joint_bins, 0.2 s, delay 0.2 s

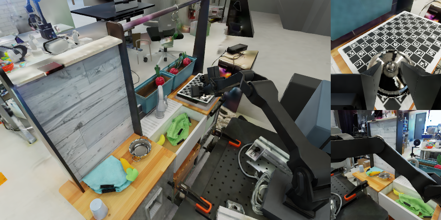R joints -42 168 124 3 0 0, 502 -457 69, 56 -51 -65, -67 -74 0, 35. Camera 164 368 676, 45 -61 -65, -80 -59 0

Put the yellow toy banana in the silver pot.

139 109 87 143 136 149 106
